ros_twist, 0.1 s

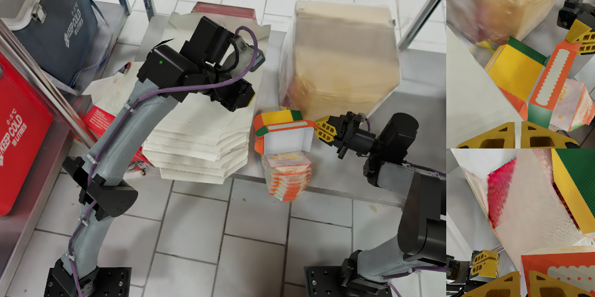R 362 -259 181, 46 88 -6, -47 19 -86, 1. L 379 -73 287, 24 -64 -73, -76 -59 28, 0. Camera -34 -18 875, 43 0 -90, -1 -100 0

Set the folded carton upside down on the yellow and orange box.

right_twist: {linear: {x: 0.000, y: 0.000, z: 0.000}, angular: {x: 0.00, y: 0.00, z: 0.00}}
right_gripper: {position: 0.000}
left_twist: {linear: {x: 0.000, y: 0.000, z: 0.000}, angular: {x: 0.00, y: 0.00, z: 0.00}}
left_gripper: {position: 0.000}
